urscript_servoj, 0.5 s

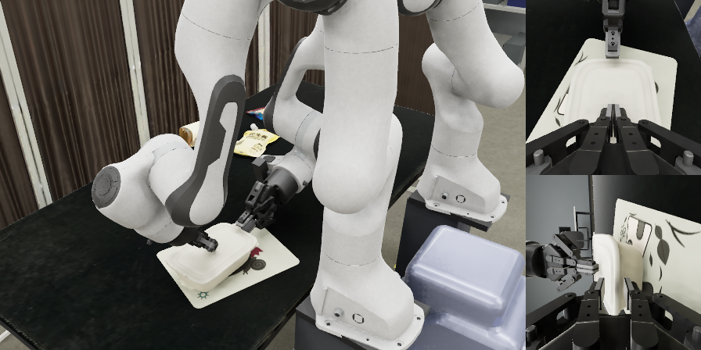R joints 67 30 -20 -143 138 108 -121, 278 231 57, 2 95 -30, -1 -30 -95, 24. L joints 14 5 24 -154 -39 123 116, 278 346 72, -2 -65 -76, -100 1 2, 1. Camera -356 947 781, 54 -66 -53, -78 -63 0
servoj([1.1716, 0.5264, -0.3466, -2.4878, 2.4002, 1.8809, -2.1130]) # right
rq_move(183) # right
servoj([0.2455, 0.0907, 0.4140, -2.6910, -0.6812, 2.1477, 2.0259]) # left
rq_move(251) # left

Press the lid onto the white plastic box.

servoj([1.1363, 0.4765, -0.3755, -2.5681, 2.3387, 1.8491, -2.1347]) # right
rq_move(185) # right
servoj([0.2553, -0.0122, 0.4376, -2.6897, -0.5887, 2.0952, 1.9476]) # left
rq_move(254) # left
